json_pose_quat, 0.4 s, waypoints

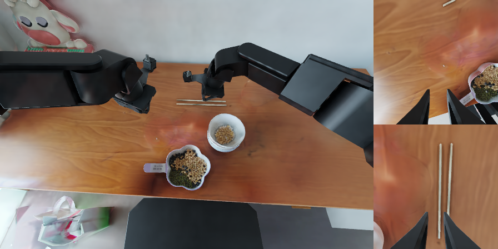R 614 -45 76, 10 24 -97, 99 -4 9, 21. L 496 153 168, 13 -6 -99, -43 -90 0, 24. Base. Camera 216 24 567, 49 0 -87, -1 -100 0
{"right": {"position": [0.614, -0.045, 0.076], "rotation": [0.051, -0.711, -0.691, -0.121], "gripper": 0.021}, "left": {"position": [0.496, 0.153, 0.168], "rotation": [0.016, 0.973, -0.221, 0.069], "gripper": 0.024}, "base": [0.000, 0.000, 0.000]}

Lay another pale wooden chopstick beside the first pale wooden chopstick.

{"right": {"position": [0.606, -0.061, 0.132], "rotation": [0.050, -0.707, -0.693, -0.129], "gripper": 0.022}, "base": [0.000, 0.000, -0.001]}
